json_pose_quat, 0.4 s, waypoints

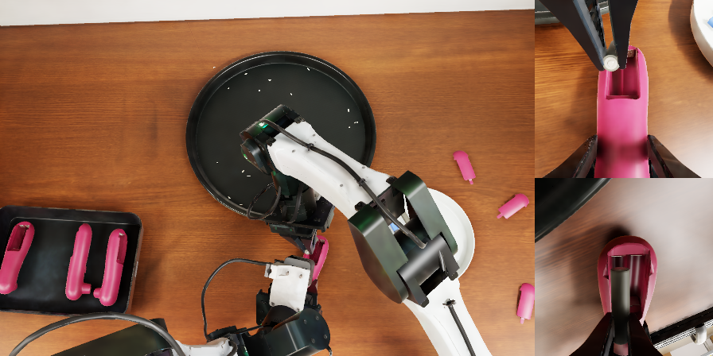R 254 -5 50, -47 -18 -87, -23 -92 32, 9. L 191 2 34, 69 -35 -63, -27 -94 22, 31. Camera 29 37 925, 37 3 -93, 0 -100 -3
{"right": {"position": [0.254, -0.005, 0.050], "rotation": [0.130, 0.954, -0.152, -0.224], "gripper": 0.009}, "left": {"position": [0.191, 0.002, 0.034], "rotation": [0.159, 0.899, -0.080, 0.400], "gripper": 0.031}}

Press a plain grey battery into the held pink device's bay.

{"right": {"position": [0.255, -0.005, 0.044], "rotation": [0.139, 0.953, -0.153, -0.222], "gripper": 0.000}, "left": {"position": [0.191, 0.002, 0.033], "rotation": [0.158, 0.900, -0.082, 0.399], "gripper": 0.018}}
